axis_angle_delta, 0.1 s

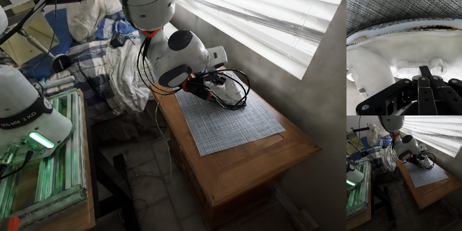R 646 13 72, 54 23 -81, -38 92 1, 0. Camera 281 -499 561, 18 65 -73, 91 -40 -13

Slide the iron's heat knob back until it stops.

position: -0.7 0.2 -0.3; rotation: -0.79 0.60 -0.12 1.4; gripper: 0.0
